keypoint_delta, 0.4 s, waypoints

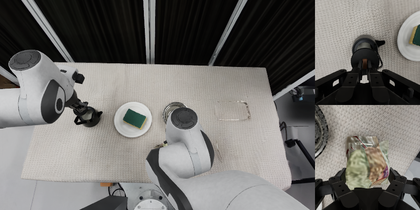R 98 771 106, 4 99 -10, 41 -11 -90, 75. L -295 691 250, 0 100 0, 97 0 -23, 8. Camera 849, 3 93 36, 100 -3 0

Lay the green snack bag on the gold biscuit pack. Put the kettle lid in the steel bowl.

R492521510504499508496500495 L500500500492500501508500498
